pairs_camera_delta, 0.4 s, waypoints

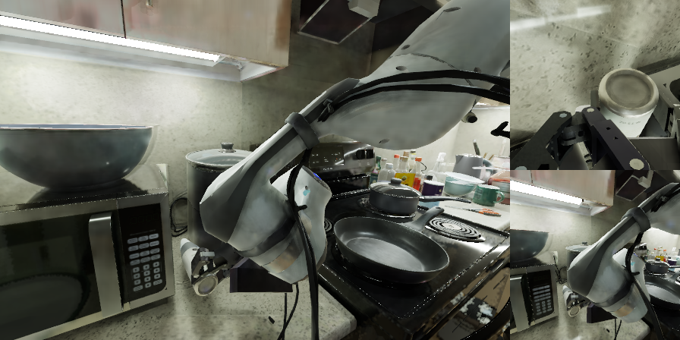R -111 247 478, -62 69 38, -73 -33 -59, 53. Camera 423, 3 -97 -22

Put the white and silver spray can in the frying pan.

position x=+66 y=-10 z=-59 rotation rx=+4.3 ry=-3.4 rz=-6.8 grip=-40
